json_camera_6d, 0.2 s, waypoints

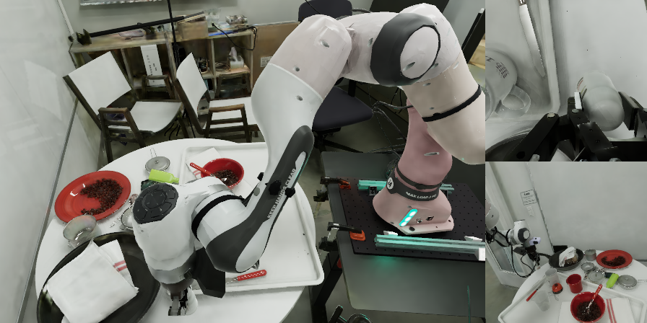R -133 317 625, -1 75 66, 0 66 -75, 38. Camera 778, 0 -75 -67
{"arm": {"position": [-0.133, 0.317, 0.625], "rotation": [1.000, 0.008, 0.007, 0.000, 0.656, -0.755], "gripper": 0.038}}

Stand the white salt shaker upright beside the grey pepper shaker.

{"arm": {"position": [-0.067, 0.231, 0.672], "rotation": [0.995, 0.064, -0.075, -0.099, 0.666, -0.739], "gripper": 0.000}}
